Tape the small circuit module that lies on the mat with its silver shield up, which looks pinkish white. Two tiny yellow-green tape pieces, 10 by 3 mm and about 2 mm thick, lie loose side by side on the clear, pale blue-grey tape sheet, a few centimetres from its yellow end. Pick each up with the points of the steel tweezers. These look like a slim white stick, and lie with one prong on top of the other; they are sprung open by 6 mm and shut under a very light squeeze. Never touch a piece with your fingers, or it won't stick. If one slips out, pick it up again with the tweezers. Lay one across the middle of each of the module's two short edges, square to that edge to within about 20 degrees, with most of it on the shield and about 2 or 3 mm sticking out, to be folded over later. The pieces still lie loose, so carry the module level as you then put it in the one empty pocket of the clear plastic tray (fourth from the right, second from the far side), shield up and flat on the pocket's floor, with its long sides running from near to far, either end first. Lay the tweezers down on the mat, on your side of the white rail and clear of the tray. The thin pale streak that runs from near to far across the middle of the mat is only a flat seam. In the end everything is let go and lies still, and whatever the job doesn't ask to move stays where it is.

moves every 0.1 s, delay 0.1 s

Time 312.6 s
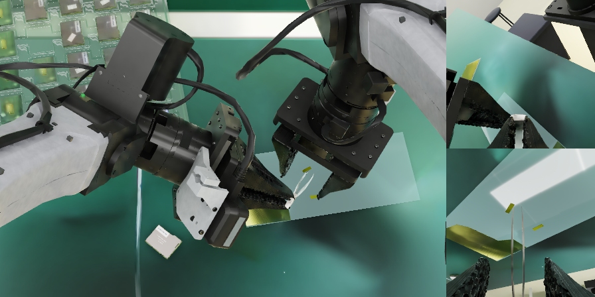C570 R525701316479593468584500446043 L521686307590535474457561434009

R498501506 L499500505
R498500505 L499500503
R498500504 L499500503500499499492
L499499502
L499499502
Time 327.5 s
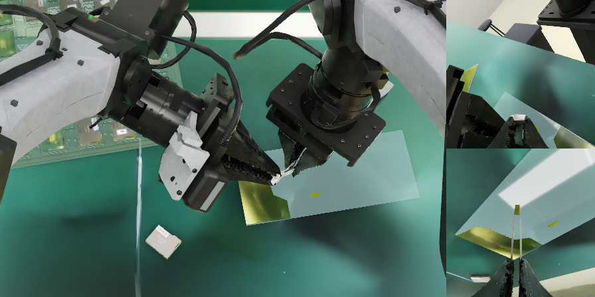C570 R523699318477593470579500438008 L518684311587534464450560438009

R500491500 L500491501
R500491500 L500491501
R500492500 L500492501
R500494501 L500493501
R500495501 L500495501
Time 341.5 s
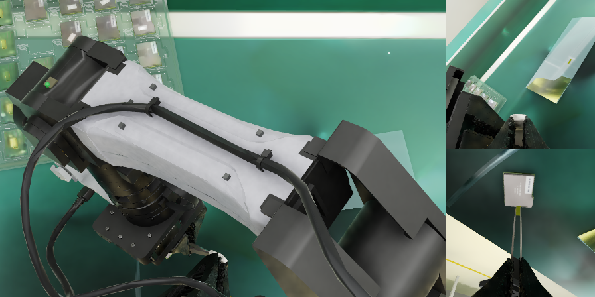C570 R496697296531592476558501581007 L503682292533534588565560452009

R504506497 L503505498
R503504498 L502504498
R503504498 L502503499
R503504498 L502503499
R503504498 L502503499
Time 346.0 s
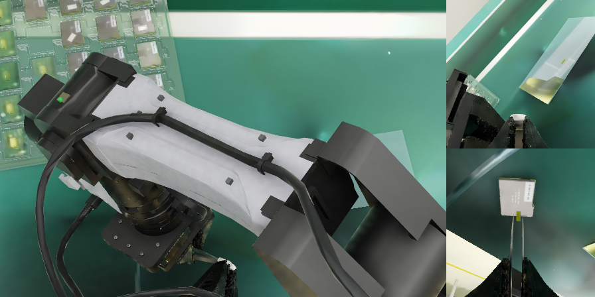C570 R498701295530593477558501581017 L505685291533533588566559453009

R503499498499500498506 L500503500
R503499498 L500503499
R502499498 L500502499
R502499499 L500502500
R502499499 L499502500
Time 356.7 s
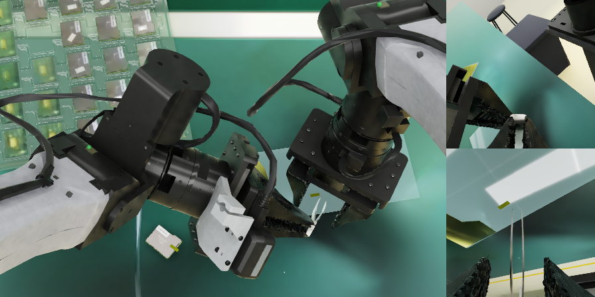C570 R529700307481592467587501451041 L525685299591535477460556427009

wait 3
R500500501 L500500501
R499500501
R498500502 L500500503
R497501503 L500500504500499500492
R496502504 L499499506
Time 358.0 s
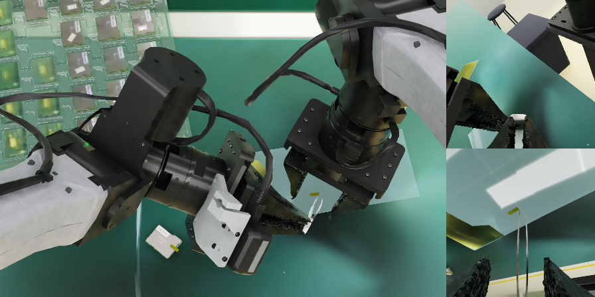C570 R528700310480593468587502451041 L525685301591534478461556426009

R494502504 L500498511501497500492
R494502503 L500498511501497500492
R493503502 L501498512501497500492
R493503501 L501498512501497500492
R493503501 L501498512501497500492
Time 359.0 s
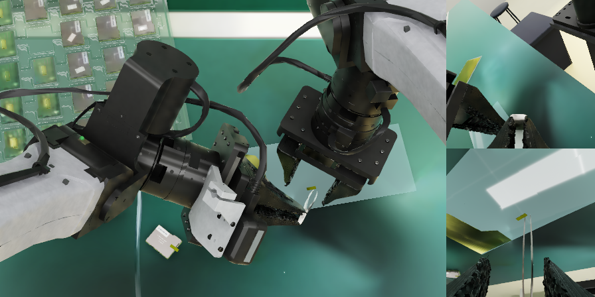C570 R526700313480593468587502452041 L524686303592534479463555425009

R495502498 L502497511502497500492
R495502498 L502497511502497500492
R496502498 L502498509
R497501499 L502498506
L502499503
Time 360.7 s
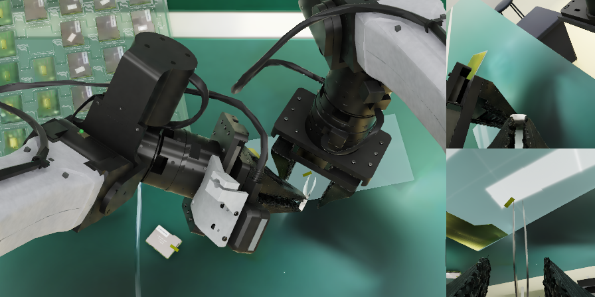C570 R525700312481592467587500451041 L524685306592535483465556425009

L501501498499501500492
R501500500 L502501496
R502500500 L502501495499502500492
R503501500 L502500493
R504501499 L502501491
R505501498 L502501490499503500492
R505501497 L502500489500503500492
R505501495 L502501487500504500492
R506501494 L502501485500504500492
R506501493 L502501484499504500492
R506501492 L502501484499504500492
R506501492 L501501485500504500492
R506500493 L501501486499504500492
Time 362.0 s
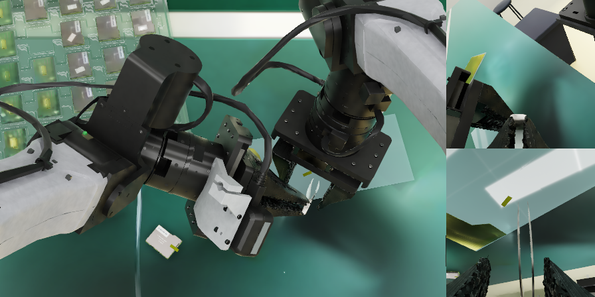C570 R525701311481592466587500451041 L525685305592535482464556425009

R506499494 L500501486499503500492
R506499495 L500501486499503500492
R505499496 L500501487499503500492
R505499496 L500501487499503500492
R505499496 L499501487500503500492
R505498498 L499501489
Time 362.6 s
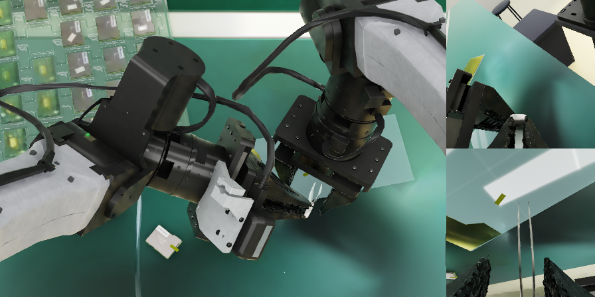C570 R526701309481592465587499451041 L525685303592535480463556426009

R503497501503499500500 L498500491
R502498502 L498500493
L498500495
R501502501 L498500497
R501502501 L499500498
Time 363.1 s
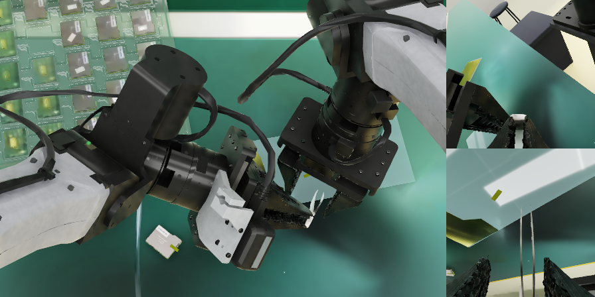C570 R527700309481592466587501451041 L525685302591535479462556427009

R501501502
R501501502
R501501502
hold
hold
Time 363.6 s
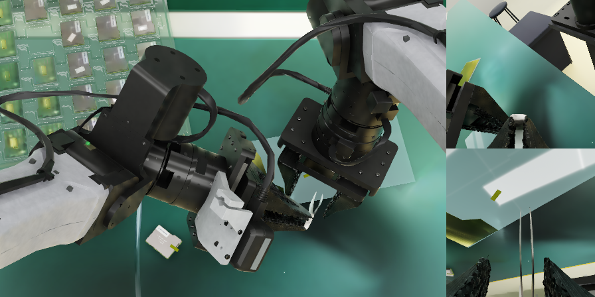C570 R527700310481592466587501451041 L525685301591535479462556427009

hold
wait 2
R500500501500502500500 L498499502500502500492
R499501502 L497498504500503500492
R498501504500505500500 L496497505500507500492
R497500506500506500500 L495495506500509499492
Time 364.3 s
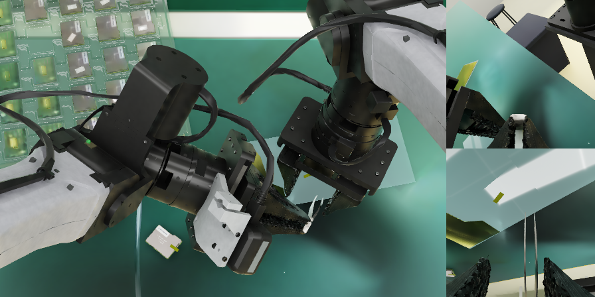C570 R526701310480592467587501451041 L525685300590535475458555428009

R497500507500508500500 L494496510501510499492
R497500508500509500500 L493501510501510499492
R497500509499510500500 L493505511500509500492
R496500510499510500500 L492505512499508500492
R496499510499509501500 L493505515499505500492
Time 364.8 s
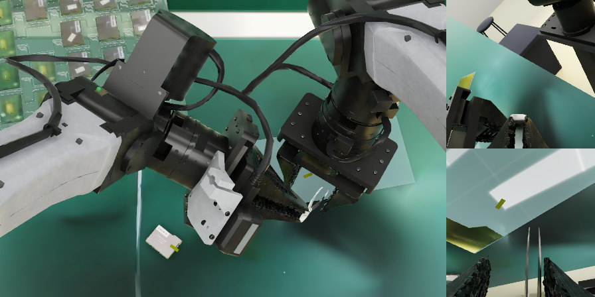C570 R527701311480593469584500446041 L524682303587534465451559435009

R495499510500508501500 L494505515498503500492
R494499510500508501500 L495506513
R494500509499507502500 L497506514
R494499509499506502500 L497505514
R494499509499506502500 L498507514
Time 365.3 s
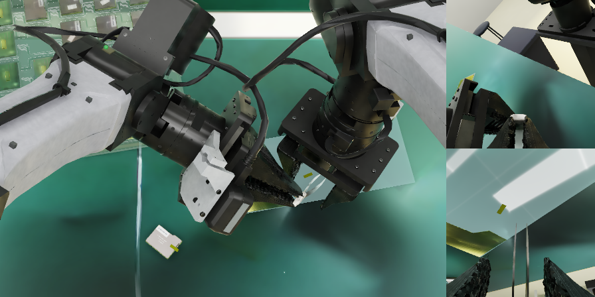C570 R527701313479593470582500442041 L522681306586534462449559437009

R494500509499506502500 L498509513
R494500507499506502500 L498510511
R494500507499505502500 L498509511
R494501507499505503500 L499507511
R494500507499504503500 L499506511
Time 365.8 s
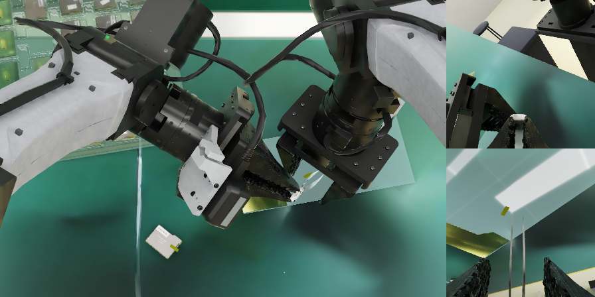C570 R526700314479593471580500440041 L522682307586534462449558437009

R495501505499504502500 L499506510
R496501503499503502500 L499507510
R497500501 L499506508
L500503504
hold
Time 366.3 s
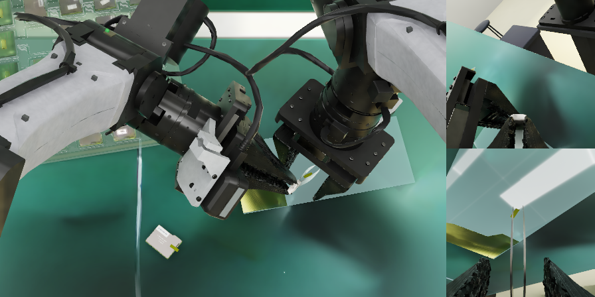C570 R525701315476593471578501437041 L521684309586534462449557436009

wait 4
L499501500
L499502499
L498503499
L498504498499500501492
L497504497
L497504496
L496504496
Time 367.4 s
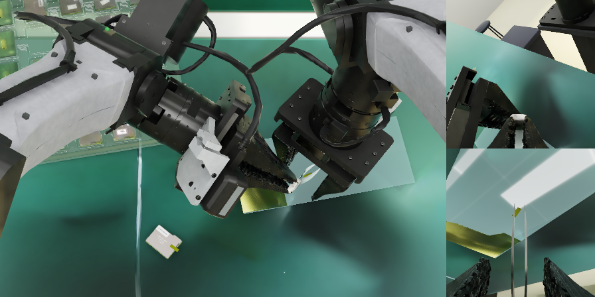C570 R525701315475593471578501437041 L521684309586534462450558436009

L495504495498499502492
L495504494
L494504493
L494504493
L494503493
L495502494
L495502494
L495501494
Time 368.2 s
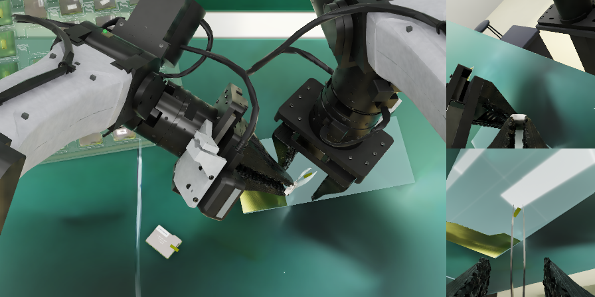C570 R525701315475593471578501437041 L521685309586534462449557435009

L495501494
L497499495
L498499497
L499499498
hold
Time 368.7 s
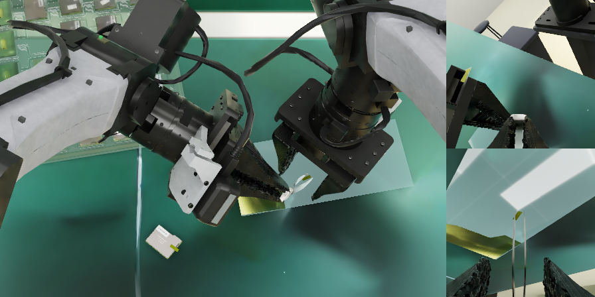C570 R525701315475593471578501437041 L520685307586533462449556435009

hold
hold
hold
hold
hold
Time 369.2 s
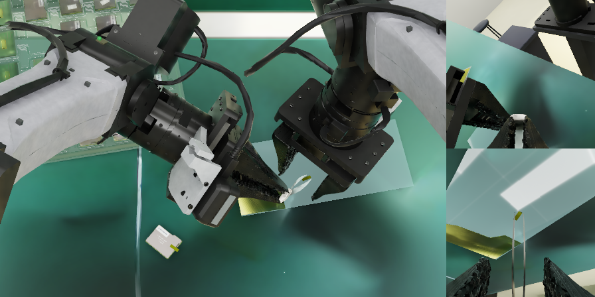C570 R525701315475593471578501437041 L520685307586534462449556434009

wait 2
R499500498500499500500 L500499500
R497500496
R496500495 L499499499
R496500495
R497500495 L499499498
R497500495 L499499498
R497500494 L499500498
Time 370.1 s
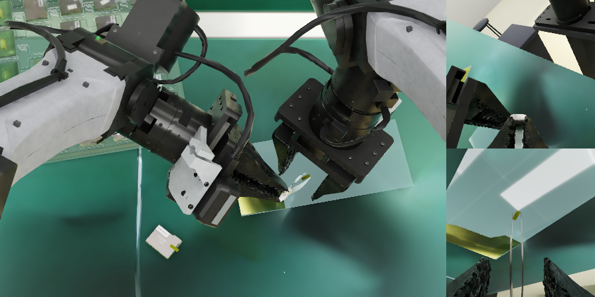C570 R525701315475593471578501437042 L519685307586535463449556435009

R497500494 L499500498
R497500494 L499500498
R497500494
R497500494
R497500495
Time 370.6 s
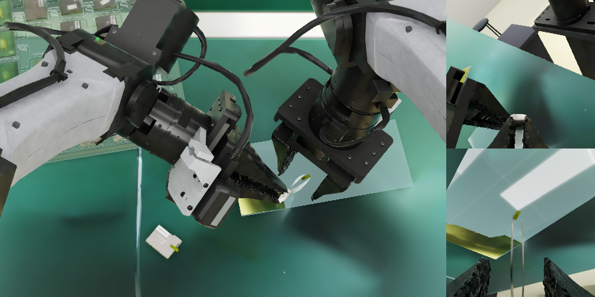C570 R524701315476593471578501437042 L519685307586535463449556435009

R498500496
R499498499
R499498499
R499497500
R499498500
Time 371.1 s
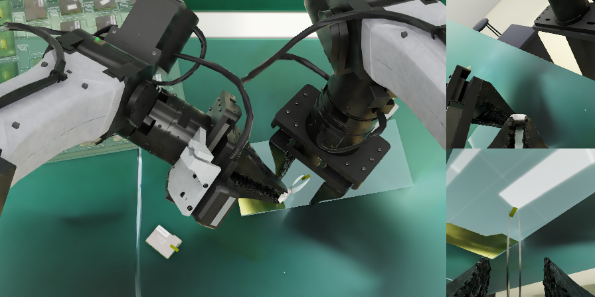C570 R524701313476593471578501437042 L519685307586535463449556435009

hold
hold
hold
R500500500499499500472
R500500500499499500472
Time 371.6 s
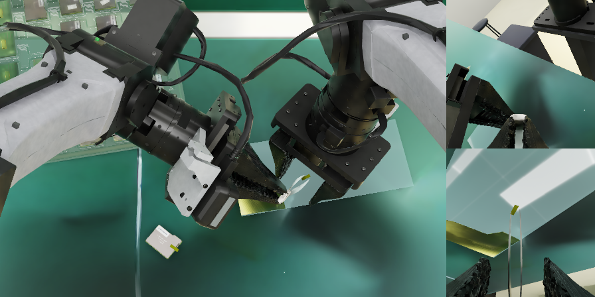C570 R524701313476593471578501437029 L519685307586535463449556435009

R500500500499499500485
hold
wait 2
R500500500499500500493
R500500500499500500493
hold
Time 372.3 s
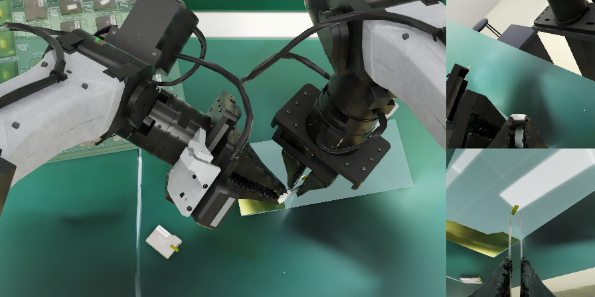C570 R524701313476593471578501437008 L519685307586535463449556434009

hold
hold
hold
hold
hold
hold
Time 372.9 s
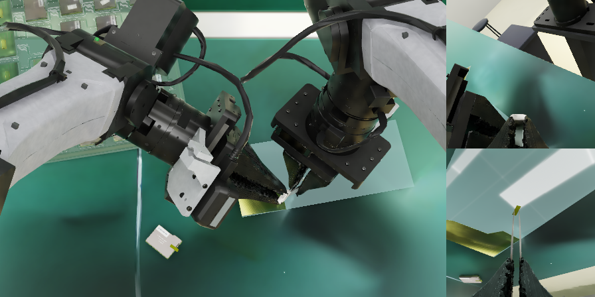C570 R524701313476592471578500437007 L519685307586535462449556434009

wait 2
R500497501 L500497500
R500493501 L500493500
R500489501 L500489500
R500487501 L500487501
R500490501 L501490501
R500493501 L501492501
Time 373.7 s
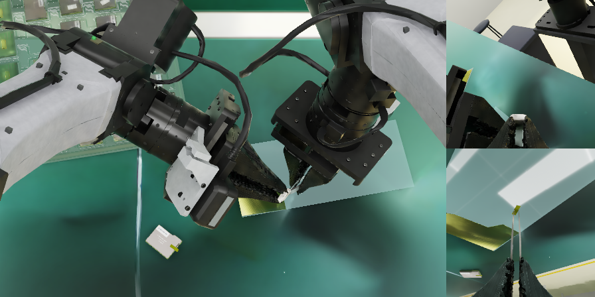C570 R524698313476592469578499438007 L519683307586534463450556435009

R500495501 L501495501
R500495502 L501495501
R500496502 L501495501
R500496502 L501495501
R500496502 L501496502
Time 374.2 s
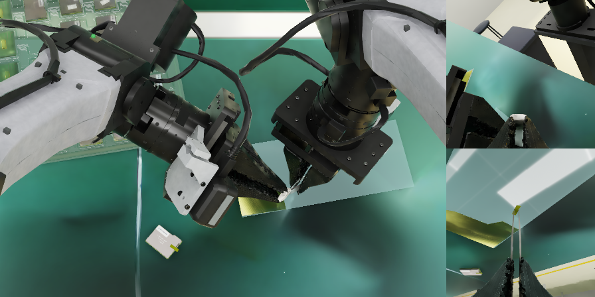C570 R524698313476592468578499437007 L519682307586534462449556434009

R500497502 L501496502
R500498502 L501498502
R500499502 L501499502
R500500502
R500501502
